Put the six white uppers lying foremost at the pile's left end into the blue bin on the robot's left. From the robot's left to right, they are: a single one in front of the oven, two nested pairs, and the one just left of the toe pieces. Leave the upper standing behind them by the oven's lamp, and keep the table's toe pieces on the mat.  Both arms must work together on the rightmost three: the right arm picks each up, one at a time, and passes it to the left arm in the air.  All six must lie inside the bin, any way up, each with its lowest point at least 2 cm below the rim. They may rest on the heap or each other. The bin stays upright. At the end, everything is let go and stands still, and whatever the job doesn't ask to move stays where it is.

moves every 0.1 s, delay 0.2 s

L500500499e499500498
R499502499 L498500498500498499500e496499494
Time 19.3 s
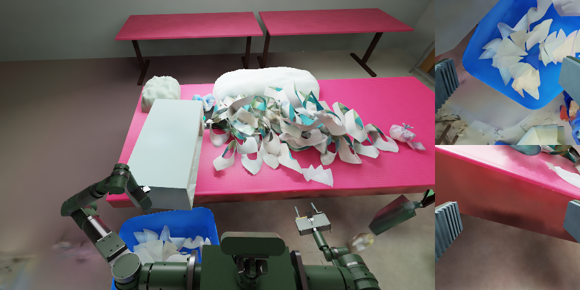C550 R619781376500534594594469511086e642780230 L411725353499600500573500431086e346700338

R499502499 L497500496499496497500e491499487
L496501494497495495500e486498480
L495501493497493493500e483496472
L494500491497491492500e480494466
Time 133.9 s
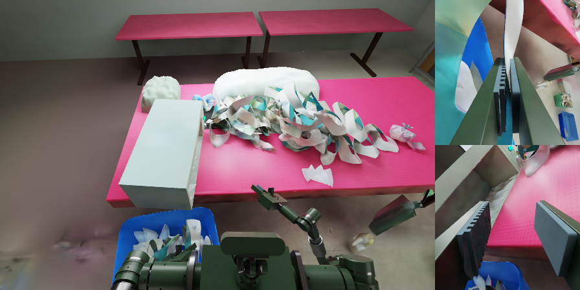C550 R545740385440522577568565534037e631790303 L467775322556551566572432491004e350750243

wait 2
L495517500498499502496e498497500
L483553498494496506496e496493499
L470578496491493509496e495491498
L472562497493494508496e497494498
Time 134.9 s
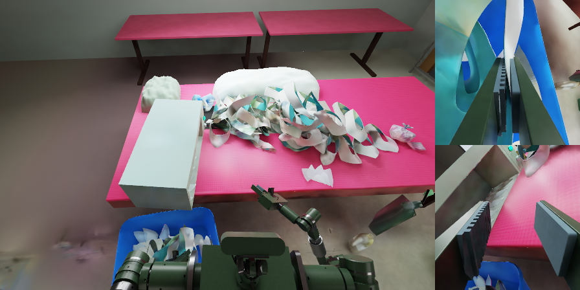C550 R545740385440522577568565534037e631790303 L457801322544563564580440504004e348747243

hold
L500506499
L500512500
L500514500
L500511500
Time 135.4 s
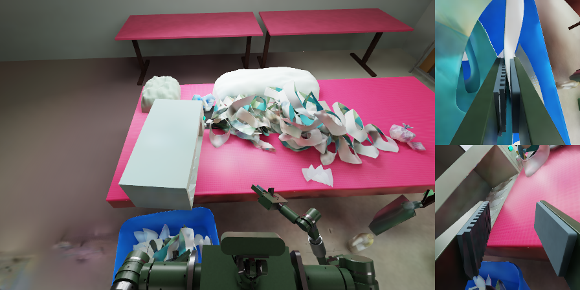C550 R545740385440522577568565534037e631790303 L457804321544563564580440504004e349747242

L500509500
L500505500500499500536
L500501500500499499536
L500500500500500500523
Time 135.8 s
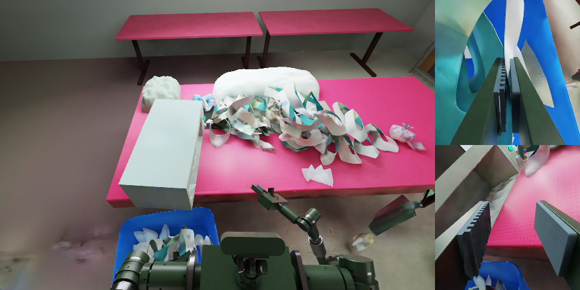C550 R545740385440522577568565534037e631790303 L457807322544563564580440504016e349748242

hold
hold
hold
hold
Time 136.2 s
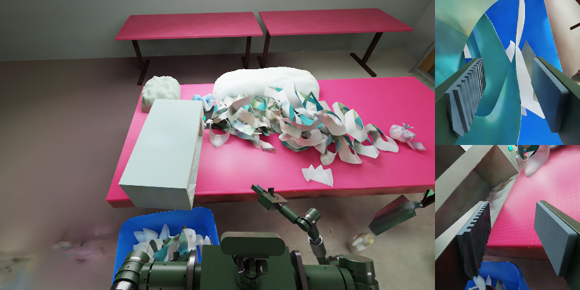C550 R545740385440522577568565534037e631790303 L457807322544563564580440504039e349747241

L496488494
L492476488
L491471485
L490470484
L489469484
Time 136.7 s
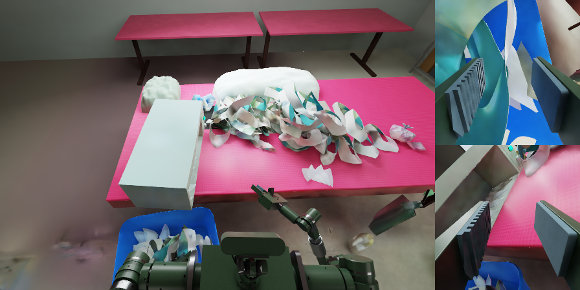C550 R545740385440522577568565534037e631790303 L454797317544563564580440504039e345738240

L489469483
L494483489
L499498497e500493495
L500500500e502498495
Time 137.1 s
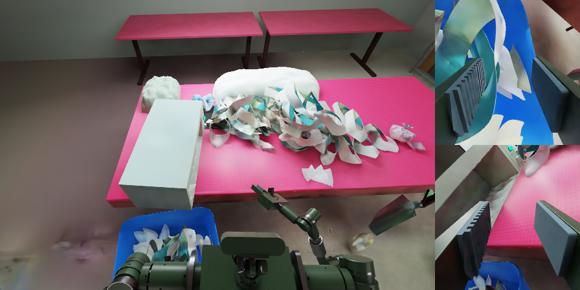C550 R545740385440522577568565534037e631790303 L451787312544563564580440504039e341729239

hold
hold
hold
hold
